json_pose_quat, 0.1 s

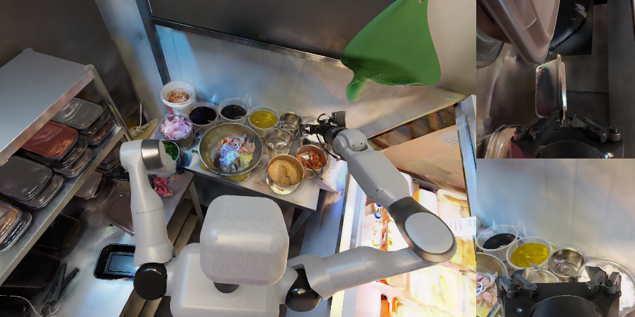R 654 -308 314, 78 25 -58, 29 -96 -1, 88. L 410 599 144, -12 97 -21, -3 21 98, 7. Camera -89 -17 1141, 54 1 -84, 6 -100 2
{"right": {"position": [0.654, -0.308, 0.314], "rotation": [0.075, -0.879, -0.129, -0.453], "gripper": 0.088}, "left": {"position": [0.410, 0.599, 0.144], "rotation": [0.038, 0.049, -0.778, -0.626], "gripper": 0.007}}

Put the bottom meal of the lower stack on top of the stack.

{"left": {"position": [0.404, 0.594, 0.150], "rotation": [0.037, 0.048, -0.780, -0.623], "gripper": 0.000}}
